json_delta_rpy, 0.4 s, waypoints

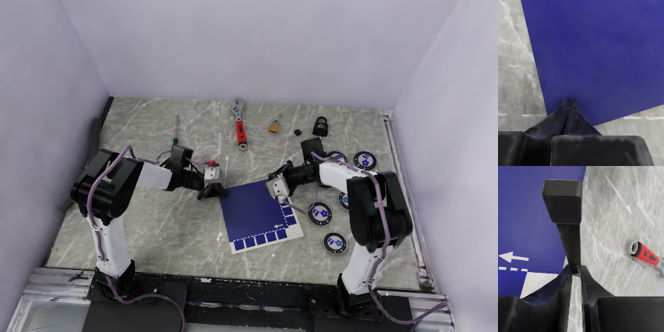R 361 -91 64, 6 81 -59, 61 44 66, 9. L 319 62 20, 2 -92 -40, -100 -2 -1, 0. Camera -133 -42 920, 53 3 -85, 6 -100 1

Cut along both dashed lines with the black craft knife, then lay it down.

{"right": {"position": {"x": -8.8, "y": -1.6, "z": -10.3}, "rotation": {"roll": -2.9, "pitch": 0.9, "yaw": -0.6}, "grip": 0.00}, "left": {"position": {"x": -6.0, "y": 11.7, "z": -21.0}, "rotation": {"roll": 4.1, "pitch": 3.5, "yaw": 2.1}}}
